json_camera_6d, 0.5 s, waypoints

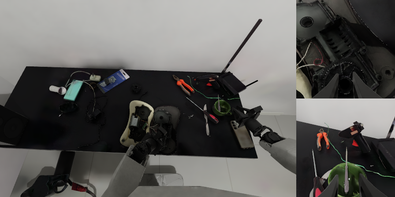R 481 56 802, -33 -66 68, 94 -30 17, 27. L 57 222 803, 47 -5 88, 70 62 -34, 20. Base. Camera 893, 0 -47 -88
{"right": {"position": [0.481, 0.056, 0.802], "rotation": [-0.094, -0.690, -0.718, 0.938, -0.304, 0.169], "gripper": 0.027}, "left": {"position": [0.057, 0.222, 0.803], "rotation": [0.534, -0.780, -0.326, 0.704, 0.624, -0.339], "gripper": 0.020}, "base": [0.000, 0.000, 0.000]}

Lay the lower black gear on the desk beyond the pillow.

{"right": {"position": [0.481, 0.056, 0.802], "rotation": [-0.095, -0.689, -0.718, 0.937, -0.305, 0.169], "gripper": 0.028}, "left": {"position": [0.043, 0.187, 0.763], "rotation": [0.534, -0.789, -0.303, 0.705, 0.614, -0.356], "gripper": 0.000}, "base": [0.000, 0.000, 0.000]}
